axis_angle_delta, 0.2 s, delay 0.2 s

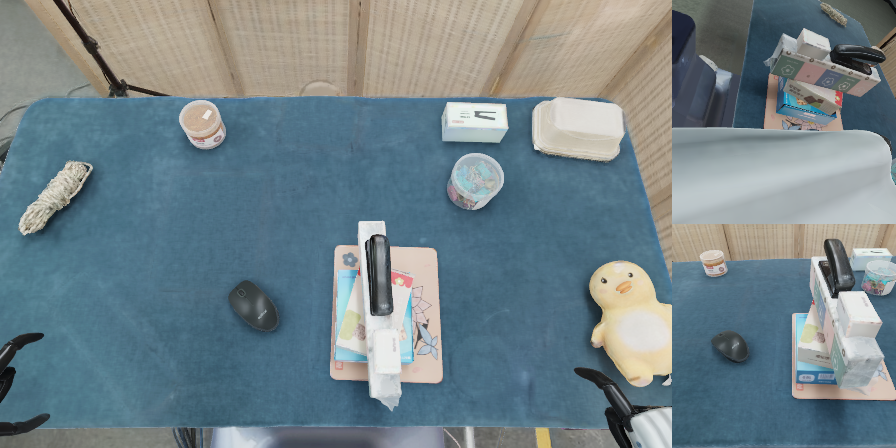R 204 -338 225, 25 77 -59, 92 1 40, 104, tips -34 66 138, -40 155 144, -43 71 94, -50 77 71, -59 81 52. L 238 411 174, 36 -46 -81, 93 9 36, 104, tips -13 64 142, -6 156 150, 13 75 101, 26 80 83, 41 83 71. Camera 230 -24 836, 36 1 -93, 2 -100 -1

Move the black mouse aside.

left position: 5.8 -9.3 -2.5; rotation: 0.36 0.29 -0.88 23.8; gripper: 9.3; thumb: 0.0 0.4 -0.2; index: 0.1 -0.5 0.1
